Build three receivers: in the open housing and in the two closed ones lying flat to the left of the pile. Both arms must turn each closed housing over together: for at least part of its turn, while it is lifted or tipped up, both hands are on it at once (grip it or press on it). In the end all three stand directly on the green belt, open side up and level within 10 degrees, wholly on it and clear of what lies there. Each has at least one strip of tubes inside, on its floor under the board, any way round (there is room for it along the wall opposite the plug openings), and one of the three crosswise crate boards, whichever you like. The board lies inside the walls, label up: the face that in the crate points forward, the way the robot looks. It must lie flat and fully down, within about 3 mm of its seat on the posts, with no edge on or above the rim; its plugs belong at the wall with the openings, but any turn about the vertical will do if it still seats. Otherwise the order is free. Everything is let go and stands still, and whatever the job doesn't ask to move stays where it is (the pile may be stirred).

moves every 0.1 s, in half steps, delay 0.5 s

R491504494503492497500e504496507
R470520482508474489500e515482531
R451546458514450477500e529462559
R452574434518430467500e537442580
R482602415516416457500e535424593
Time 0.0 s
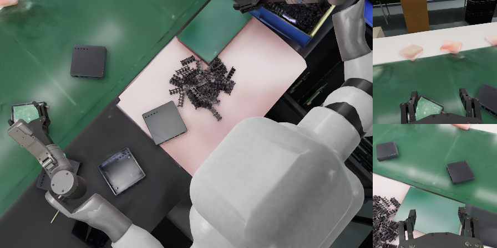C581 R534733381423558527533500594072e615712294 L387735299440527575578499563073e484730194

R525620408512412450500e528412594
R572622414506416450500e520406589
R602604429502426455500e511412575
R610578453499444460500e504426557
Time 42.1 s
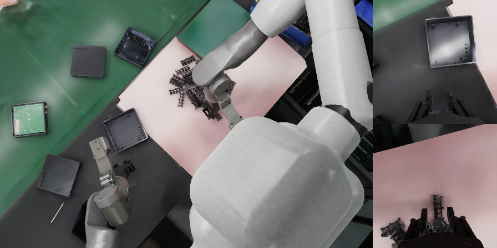C581 R522783306512598483419499441034e563666353 L443769263492590542594493534030e444691159

R500506500500500500466 L433496471494516503511
R503504500501500499479 L436496471494512503507
R501502499501500499485 L439496471493514502512
R500502500500502500485e508508500 L434498470492516503511e485472507
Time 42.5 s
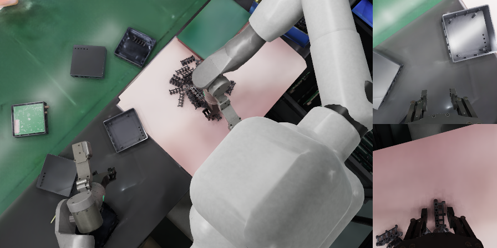C581 R522787306512598482419499442028e563669353 L431768257495592538597496523043e441684157

R500502500500502500485e511508500 L436498471493514502507
L436498474494516503512
L432500473493518504511
L439502474493516502507
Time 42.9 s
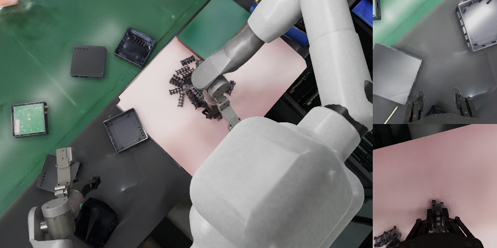C581 R522787306512598483419500441016e563670353 L419768251498594534599497512058e438679157

R501486501 L443506478493518502500
R501472501 L447510480492520503500
R499468501 L453510482493518502500
R496478501 L470506491496510499500
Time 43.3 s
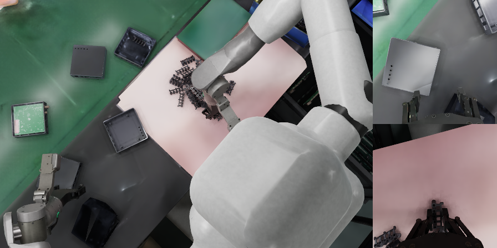C581 R522787306512598483419500442016e563671353 L407768246500596529600500500071e436676159

R497476500 L482506496496508501500
R497472500 L489510500496512501500
R496474501 L493510499497512500500
R496478501 L493508499497508500500
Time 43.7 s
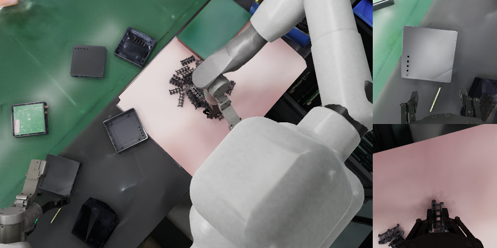C581 R523783306512598483419500442016e565669353 L396771240503597523599500486072e434676163

R497482500 L494506500497506500500
R497484500 L497504503497506500500
R499486501 L496504501499506501500
R497488503 L496504501500506500500
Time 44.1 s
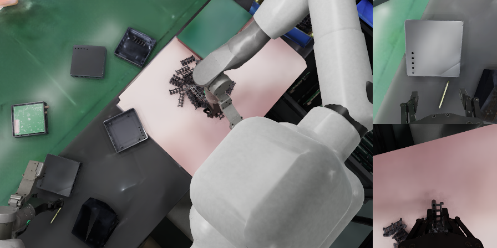C581 R523778306512598483419500442016e566666354 L394773239504598520598500479072e433677165

R497488500 L497504500499506499500
R497488500 L497504500
R499492501
R499496501
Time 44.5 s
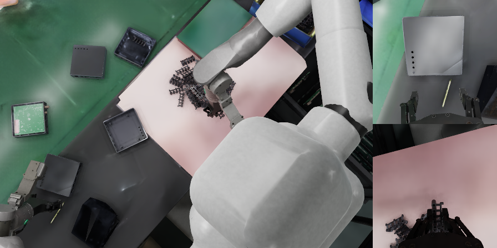C581 R523776306512598483419500442016e567665354 L393774239504598518597501475072e432678167

hold
hold
hold
hold
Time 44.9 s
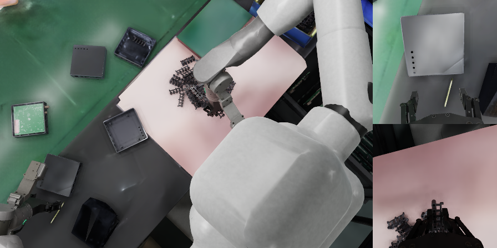C581 R522774306512598483419500442016e568664354 L392775238505598517597500474072e432678168

hold
R467478499500504500490
R435456495500508500490
R415464498501506504490
R419482500501504504490
R431492500501504501490
R431496500500504500490e436492488
R426498498500504500490e432490484
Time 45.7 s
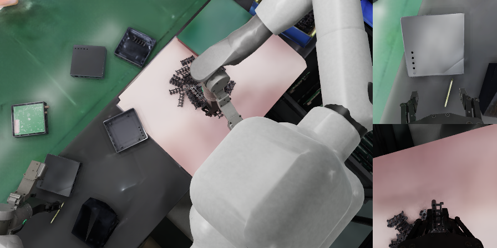C581 R515769305512598482417500445016e563663354 L392775239505598517596500473072e432678168

R429500501
R431500500501504501490
R429502498
R433504497
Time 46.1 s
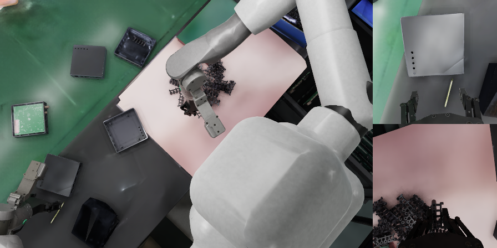C581 R502767304511598481415499447016e554663352 L392775239505598517596500473072e432678168

R432504495500504500490e442496471
R429504495e437494467
R431504500503502500490
R431506500501504501490
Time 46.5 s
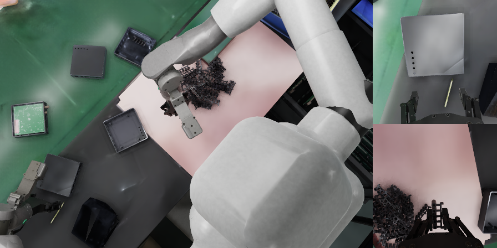C581 R488766304510598482414499449016e542662348 L392775239505598517596500473072e432678168

R432508495500504500490
R439506497500504500490
R460504495e467500474
R469506498500504500490e473496476
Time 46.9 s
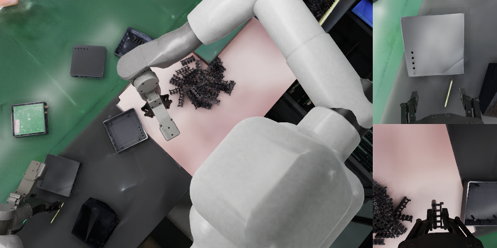C581 R472767303510598482413500451016e530664342 L392775239505598517596500473072e432678168

R467506502
R467504502501504501490
R477504498
R482504496
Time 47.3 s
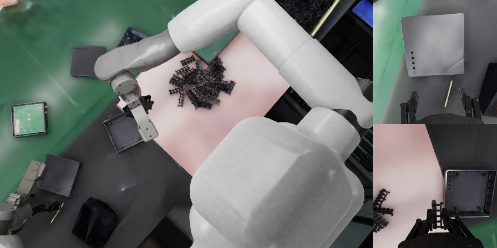C581 R462768302509598481411499454016e522665336 L392775239505598517596500473072e432678168

R484504496500502500490
R486504497
R489504497
R490502496
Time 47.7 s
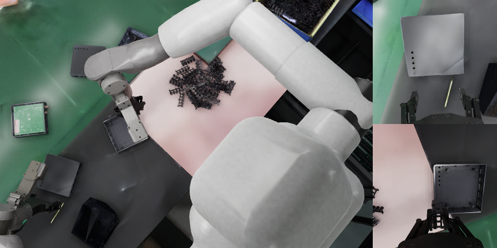C581 R456768303508598481410499456016e518666332 L392775239505598517596500473072e432678168

R490502496499502499490
R489502497
R493504499
hold
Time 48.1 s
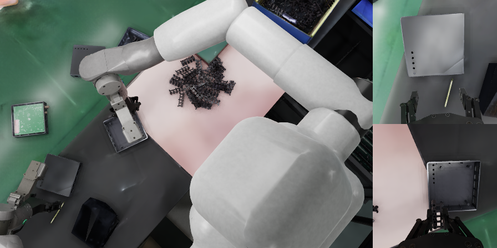C581 R454769303508598481410499456016e517667330 L392775239505598517596500473072e432678168

hold
hold
hold
hold
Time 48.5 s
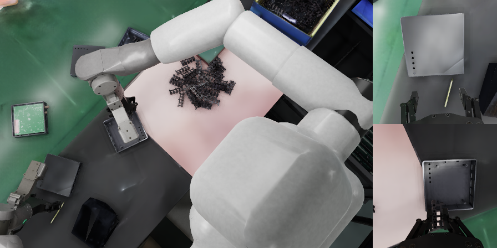C581 R452769303508598481410499457016e516668328 L392775239505598517596500473072e432678168

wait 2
R511522483
R521544464
R524544464
R517550477
R510562487
R508554491
R506536497
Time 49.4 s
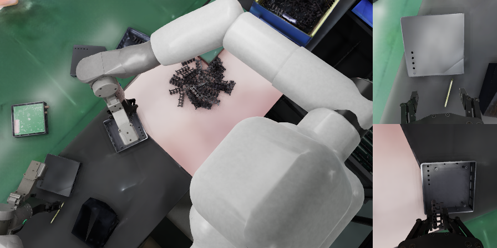C581 R454773299508598481409499458016e515670327 L392775239505598517596500473072e432678168

R500516503501498501514
R501506501501498501508
R500502500500500500506
Re503508500
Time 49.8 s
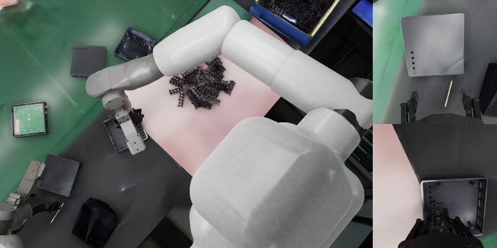C581 R456783295509598481410500457016e515675325 L392775239505598517596500473072e432678168

hold
hold
hold
hold
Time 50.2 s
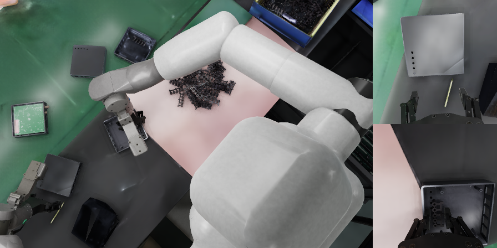C581 R456785296508598481410499456024e515677324 L392775239505598517596500473072e432678168

hold
hold
R497466503
R497432506
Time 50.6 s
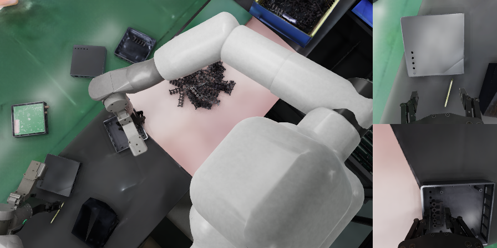C581 R456785296508598481410499457024e515677325 L392775239505598517596500473072e432678168

R488416516
R483418523
R488450516497516503500
R494482503494532503500
R503498494494536503500
R504498487493538504500
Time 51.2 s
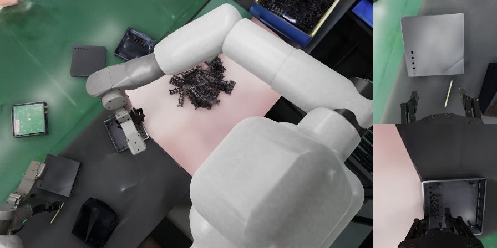C581 R456775297509598481410500457024e517673328 L392775239505598517596500473072e432678168

R507498484492538503500
R507498484492536503500
R508496480492536503500
R510496479492538503500
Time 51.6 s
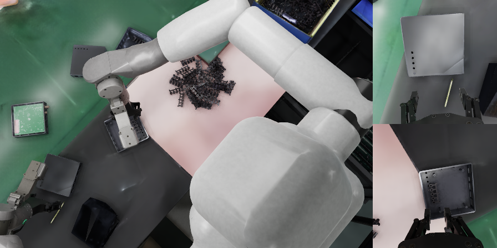C581 R455769298502597477402497478024e521669334 L392775239505598517596500473072e432678168

R511496477492538503500
R512496479492536503500
R511496477492536503500
R512496476492538503500
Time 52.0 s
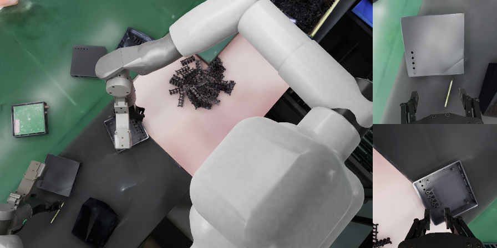C581 R456769296493596472400495506024e528671339 L392775239505598517596500473072e432678168

R514496474490538504500
R512496476490536504500
R511498477492536503500
R511498477492534503500
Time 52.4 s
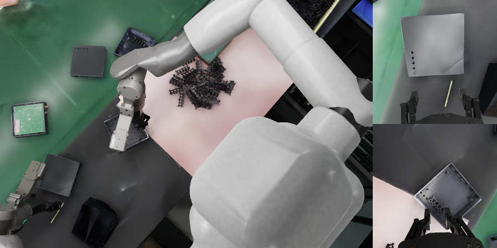C581 R458768292483594471406493534024e536675343 L392775239505598517596500473072e432678168

R508498483493522502500
R507498487494520500500
R504498490496524501500
R505498486494524503500
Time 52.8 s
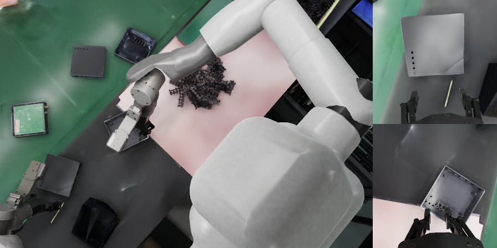C581 R460767288472592472420493559024e543682344 L392775239505598517596500473072e432678168

R505498486493528502500e528534488
R507498487492534503500e532542484
R504500493496520501500
R506502491493522502500
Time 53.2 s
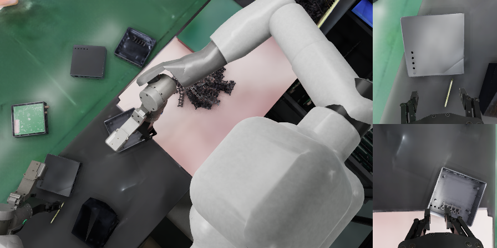C581 R461767286467591474429495570024e549688343 L392775239505598517596500473072e432678168

R499498496493534504500
R504500490493522502500e521530481
R504500490496506499500e501502499
hold
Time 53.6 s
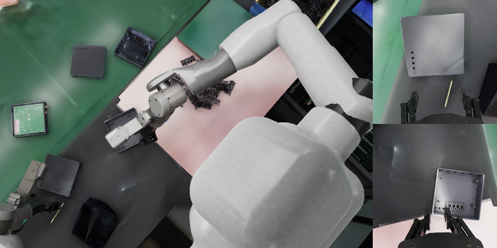C581 R462767284462590477444497583024e555696340 L392775239505598517596500473072e432678168

hold
hold
hold
hold
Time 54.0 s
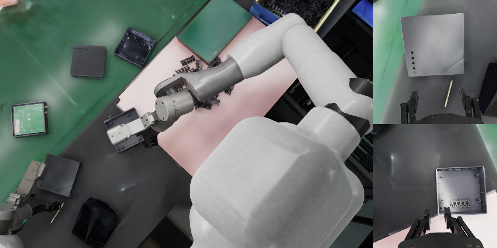C581 R462767283457588480457499590024e558702337 L392775239505598517596500473072e432678168

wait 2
R479520490
R459542482
R466538484
R474546489500498500500e462488496
R473558491e460488495
R483550497
R494536497
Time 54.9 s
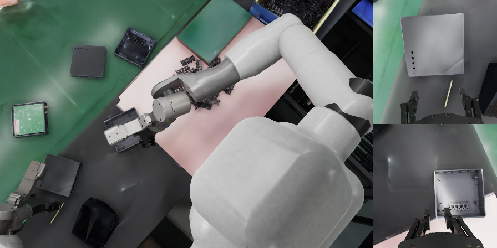C581 R457771282457588481457499590024e554702336 L392775239505598517596500473072e432678168

R499532499
R503522497499498499476
R503510497499498499476
R501502499500500500488
